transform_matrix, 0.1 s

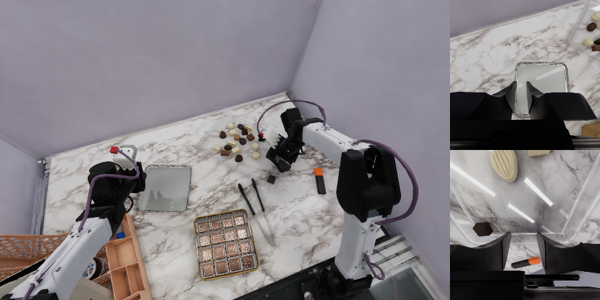R 420 -359 17, 19 16 -97, 64 -77 0, 61. L 516 169 97, 80 -29 -53, -35 -94 0, 26. Camera 125 -10 756, 50 -17 -85, -34 -94 -1
right matrix: 0.744 0.639 0.194 0.420 0.620 -0.769 0.156 -0.359 0.249 0.004 -0.969 0.017; gripper: 0.061
left matrix: 0.494 -0.347 0.797 0.516 -0.187 -0.938 -0.293 0.169 0.849 -0.004 -0.528 0.097; gripper: 0.026

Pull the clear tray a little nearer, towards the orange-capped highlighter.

right matrix: 0.770 0.609 0.190 0.421 0.594 -0.793 0.136 -0.350 0.234 0.008 -0.972 0.047; gripper: 0.042
